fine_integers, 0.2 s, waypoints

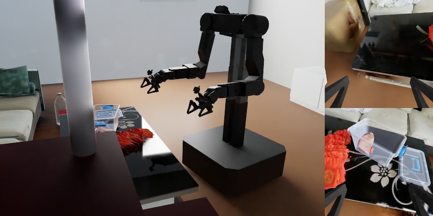R 608 -281 260, 84 -10 -53, -1 -99 17, 99. L 613 285 268, 84 10 -53, 1 -99 -17, 99. Base. Camera 1505 1416 820, -49 -80 -34, -85 52 0
60762,-28088,26042,26196,1038,14318,9874,61273,28501,26803,-26196,1048,-14280,9910,0,0,0

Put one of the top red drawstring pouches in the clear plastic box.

60769,-28086,26053,26191,1039,14328,9874,61272,28500,26801,-26197,1048,-14279,9910,1976,-160,138
